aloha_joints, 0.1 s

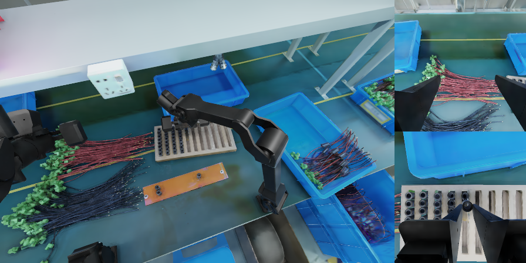R joints 35 114 89 -48 16 40, 391 -85 85, 38 -6 -92, -14 -99 1, 14. L joints 0 71 74 -45 1 0, 353 299 282, 75 -1 -66, -1 -100 1, 86. Camera 0 -16 715, 47 -15 -87, -30 -95 0
[0.004, 1.238, 1.288, -0.779, 0.012, 0.002, 1.00, 0.607, 1.997, 1.558, -0.839, 0.274, 0.704, 0.17]

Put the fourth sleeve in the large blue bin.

[0.004, 1.238, 1.288, -0.779, 0.012, 0.002, 1.00, 0.617, 1.938, 1.508, -0.786, 0.306, 0.705, 0.12]
